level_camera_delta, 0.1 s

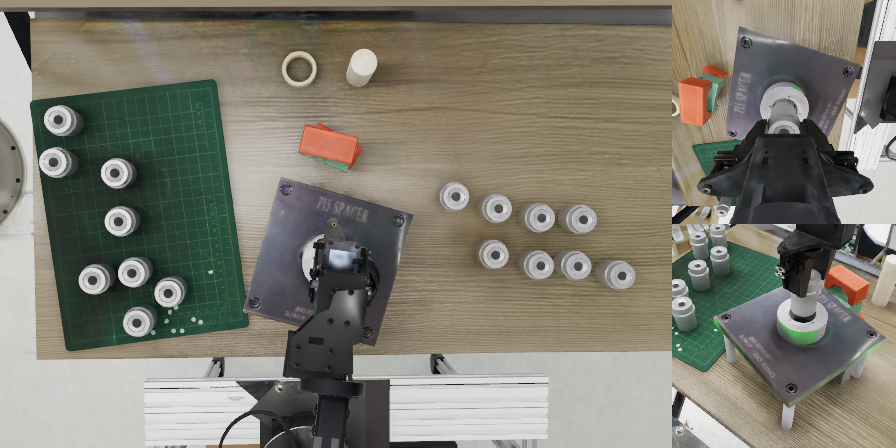R 29 704 -76, 1 100 -1, -1 -1 -100, 30. Camera 866, 5 100 -5, 100 -5 0

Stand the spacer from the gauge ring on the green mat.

R477489503503498500470
